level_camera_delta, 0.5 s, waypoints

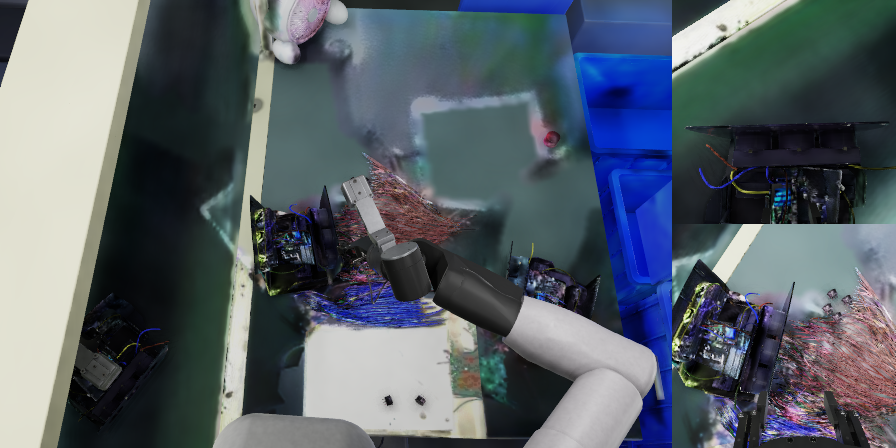R 61 1015 412, -23 83 51, 92 1 40, 53. L -439 1093 191, 17 98 -11, -53 -1 -85, 37. Camera 1195, 2 92 40, 100 -2 0

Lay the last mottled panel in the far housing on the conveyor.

R500500500500500500501 L470448523519496491501
